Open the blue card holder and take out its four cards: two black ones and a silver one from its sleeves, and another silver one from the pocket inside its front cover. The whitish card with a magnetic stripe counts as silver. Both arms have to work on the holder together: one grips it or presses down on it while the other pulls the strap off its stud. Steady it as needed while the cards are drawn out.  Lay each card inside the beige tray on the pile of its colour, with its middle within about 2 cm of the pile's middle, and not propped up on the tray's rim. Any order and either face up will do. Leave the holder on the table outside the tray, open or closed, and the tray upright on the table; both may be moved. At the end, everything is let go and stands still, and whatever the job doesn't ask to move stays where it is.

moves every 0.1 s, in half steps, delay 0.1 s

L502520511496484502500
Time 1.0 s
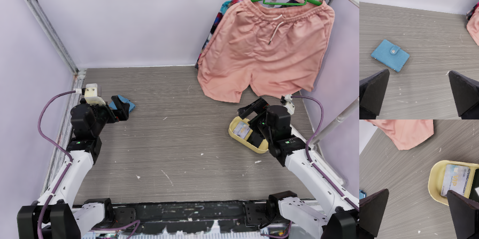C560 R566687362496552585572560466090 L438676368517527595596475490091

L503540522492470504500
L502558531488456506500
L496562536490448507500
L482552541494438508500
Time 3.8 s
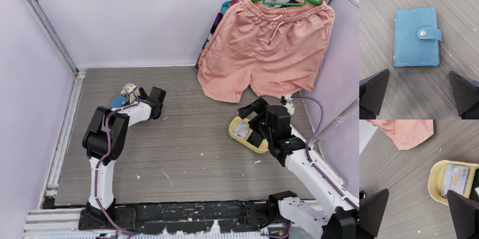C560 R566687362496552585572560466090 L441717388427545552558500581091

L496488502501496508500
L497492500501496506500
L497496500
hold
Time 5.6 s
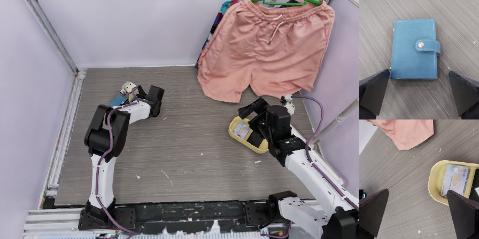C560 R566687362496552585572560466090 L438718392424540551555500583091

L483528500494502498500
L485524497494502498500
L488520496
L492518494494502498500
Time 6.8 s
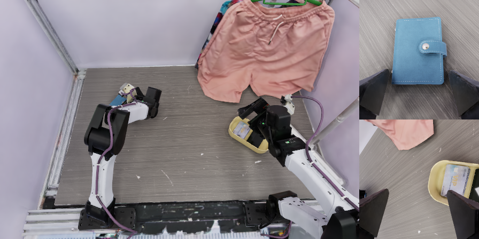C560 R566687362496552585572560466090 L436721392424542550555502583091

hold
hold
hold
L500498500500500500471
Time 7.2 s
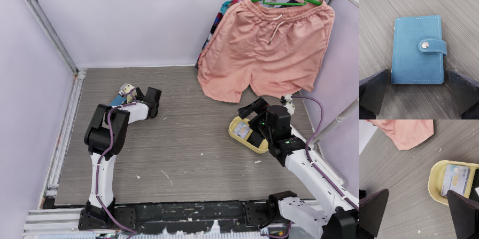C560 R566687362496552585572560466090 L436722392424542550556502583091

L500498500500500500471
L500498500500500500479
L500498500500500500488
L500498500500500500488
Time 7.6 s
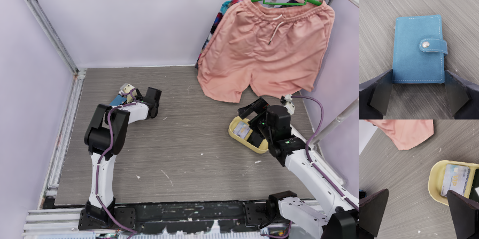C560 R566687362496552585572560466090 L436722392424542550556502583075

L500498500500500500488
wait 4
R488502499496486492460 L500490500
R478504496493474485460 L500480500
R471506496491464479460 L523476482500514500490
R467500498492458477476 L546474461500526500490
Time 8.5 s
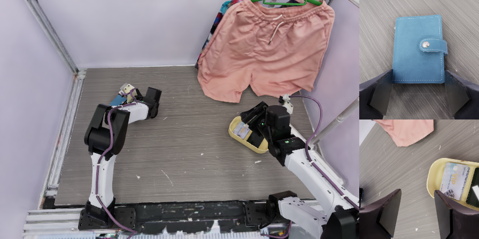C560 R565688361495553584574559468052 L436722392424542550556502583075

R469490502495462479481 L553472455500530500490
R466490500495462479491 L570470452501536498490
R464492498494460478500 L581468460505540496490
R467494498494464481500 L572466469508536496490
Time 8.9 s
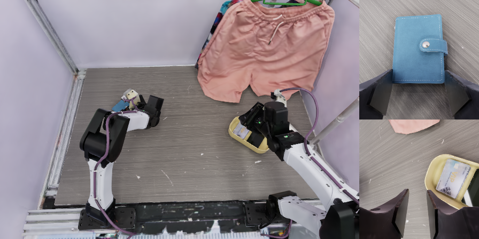C560 R561690361486559580585549479029 L441722383430543557565505575075

R468494496494462481500 L578464468508540496490
R468496496494460478500 L580462469509542494490
R471494496494464481500 L569460476510536493490
R468494496494462481500 L577460472510538493490
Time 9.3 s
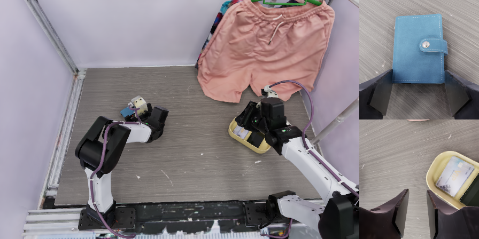C560 R557691360479564574591540491029 L450721374442544568578507562075

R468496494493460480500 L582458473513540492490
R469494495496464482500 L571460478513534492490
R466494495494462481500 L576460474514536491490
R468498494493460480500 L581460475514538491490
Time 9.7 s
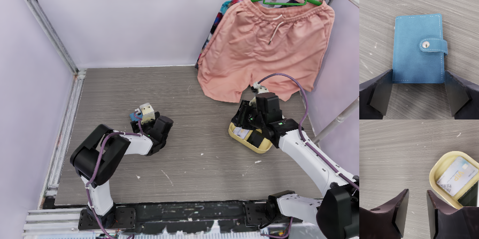C560 R554691360474568569594533503029 L458721368454546576588508547075

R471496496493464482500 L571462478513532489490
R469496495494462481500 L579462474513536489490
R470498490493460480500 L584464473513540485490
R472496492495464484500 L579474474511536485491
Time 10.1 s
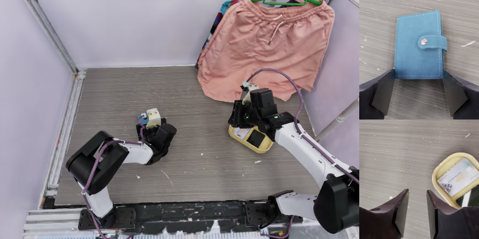C560 R550692359469573561595525518029 L466719362468544584595508531068

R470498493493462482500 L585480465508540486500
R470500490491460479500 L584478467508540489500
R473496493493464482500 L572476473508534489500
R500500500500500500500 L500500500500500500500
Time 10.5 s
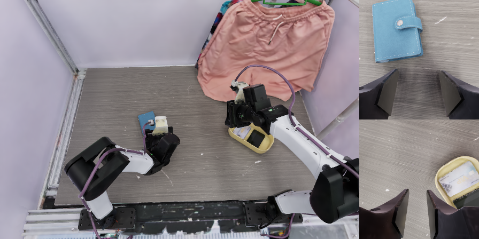C560 R546693359467578553593517533029 L476721355485546588599507513063

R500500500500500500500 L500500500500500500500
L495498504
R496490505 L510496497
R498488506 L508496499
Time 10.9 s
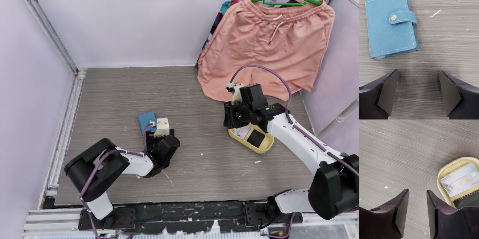C560 R545694358467580550592516536029 L476721354487546588599508511063

R500488507 L508496499
R500488507 L508496499
R500488507 L508496499
R498488506 L507496500
R498490506 L504496501
R499494504 L502496504
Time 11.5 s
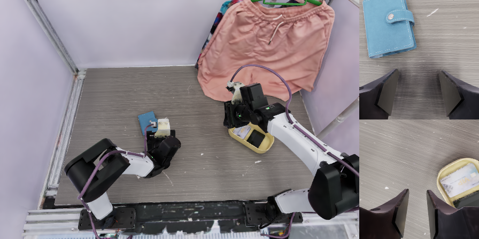C560 R545693359466579551592516536029 L477721353488546588599508510063

L500496503
L500496503
L500496503
L500484503501498498527
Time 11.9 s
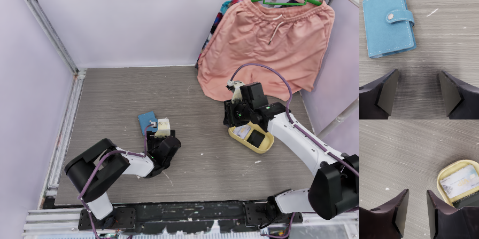C560 R545692359466579552592516536029 L477721353488546588599508510063

L500472503501498498527
L488470509505490496520
L478468513506482495500
L470470520509476492500
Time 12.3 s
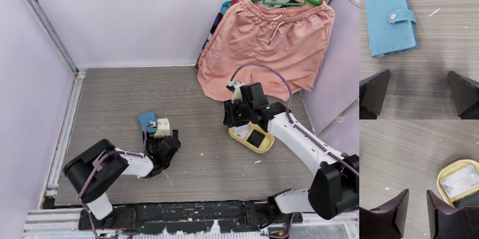C560 R545693359466579551592516536029 L476721353487546588599508511089

L469472522509476492500
L471472523510476490500
L477472521509482492500
L483472520509484492500
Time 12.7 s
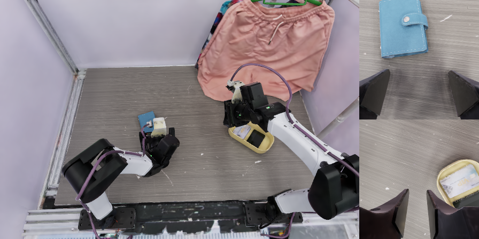C560 R545693359466579551592516536029 L472720354480545587598506519089

L483472520508484493500
L480472520508482493500
L479472519508482493500
L480476517508484493500
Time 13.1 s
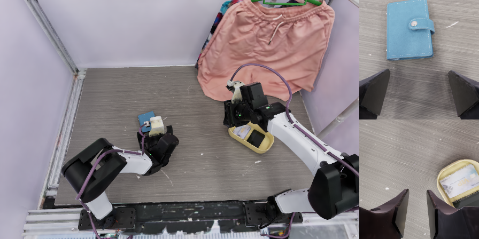C560 R545693359466579551592516536029 L470719355476543587597504525089

L484478515506488495500
L491478513506490495500
L493478512505494496500
L496480512505494496500
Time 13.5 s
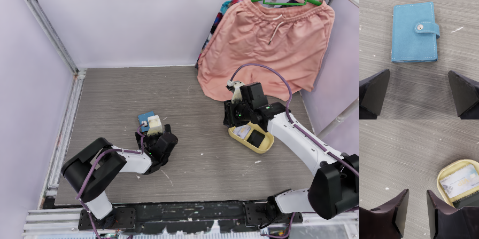C560 R545693359466579551592516536029 L469719356473543586596503529089

L496480512505496496500
L497480510504496498500
L497484508
L499488504
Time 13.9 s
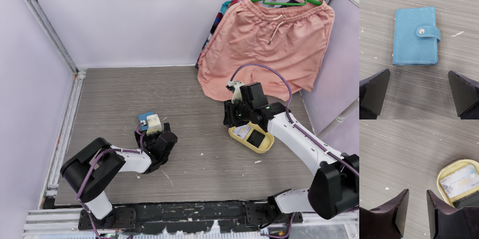C560 R545693359466579551592516536029 L468717357472542586595501530089

hold
hold
L500504497
hold
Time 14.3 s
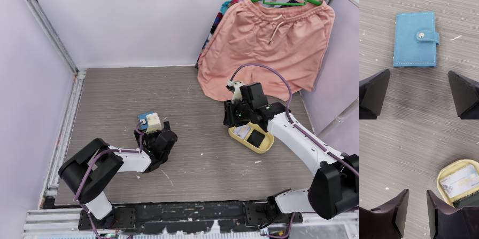C560 R545693359466579551592516536029 L468716357471541587595501531089

hold
L495508511
L487514521498500499500
L483520530
L488524531496502499500
L499528524494506501500
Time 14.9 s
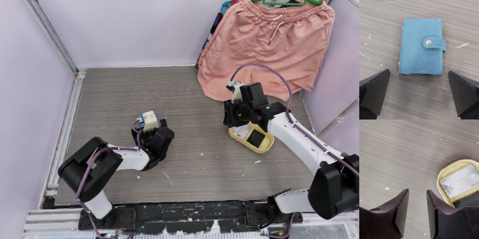C560 R545693359466579551592516536029 L464716360468540586594500535089

L509524521496510499500
L512522521496510499500
L513522519496510499500
L512522521496510499500
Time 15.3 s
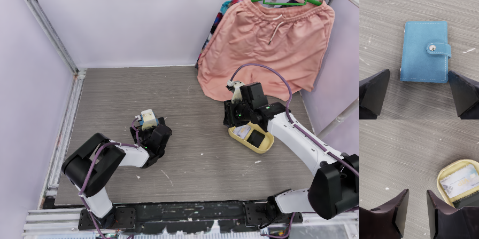C560 R545693359466579551592516536029 L462718363467541585593501536089

L513524519497510498500
L510526520496510499500
L511526513496510499500
L511522508494510501500
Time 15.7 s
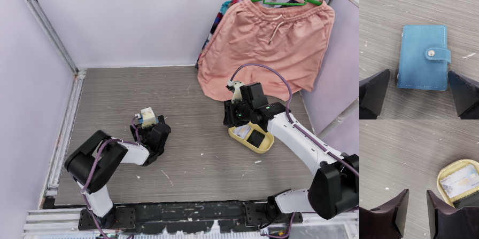C560 R545693359466579551592516536029 L462719365467541585593500536089

L514516505497510500500
L514514505497510500500
L514516505497510500500
L513516502496508499500
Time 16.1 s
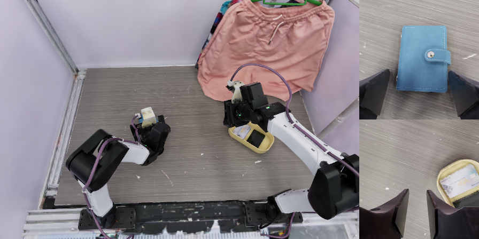C560 R545693359466579551592516536029 L462720366468541585594500535089

L512516501496508499500
L507508500
L506502502
hold
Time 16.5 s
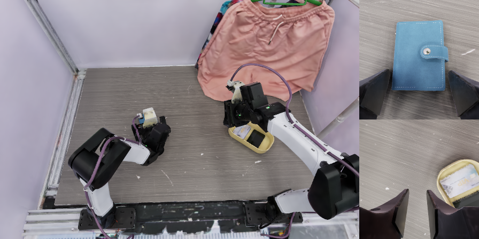C560 R545693359466579551592516536029 L464722366471543586595501532089

hold
hold
L498500499502498501471
L497500500502498501471
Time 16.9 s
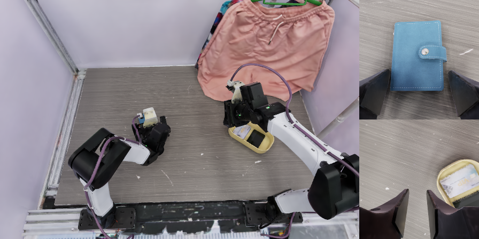C560 R545693359466579551592516536029 L464722366472543586595500531085

L497500500500498500478
L497500498500498500486
L497500498500498500486
L497500498499498502486
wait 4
R490502497498488493500 L498486499
R481504496493474485500 L497470498
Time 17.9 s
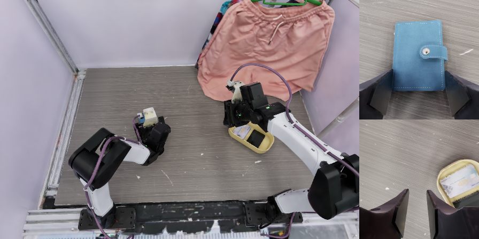C560 R545693359466579551592516536029 L464722366472543586595501531075

R473506493490464480500 L523464482500512500490
R469510485489454475500 L548460465503524500490
R479512477490464480500 L548464468504522498490
R482514474490462480500 L561472458503532500490
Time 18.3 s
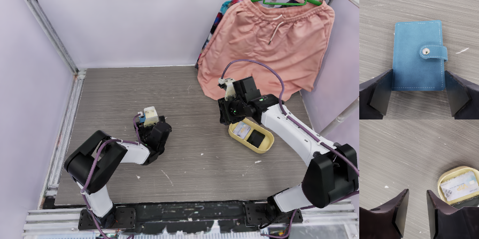C560 R541692361466583545588511546029 L466718365474543586596501528075

R482514474489460477500 L564480453500536500490
R483510480491464481500 L550486459500530500490
R481512479490460480500 L566486457501536498490
R483514475487458478500 L570488455502538497490
